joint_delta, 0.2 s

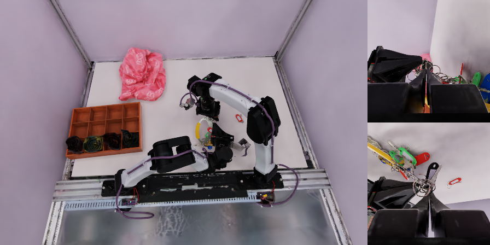R joints 39 115 99 -79 5 -31, 279 -123 105, -2 -13 -99, 94 -34 2, 3. L joints -79 134 68 62 -66 77, 250 -123 86, 97 -23 -4, -7 -13 -99, 2. Camera -177 47 947, 47 -2 -89, -5 -100 0

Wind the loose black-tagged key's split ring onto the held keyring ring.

R495520535464497500497 L509454487441507338498
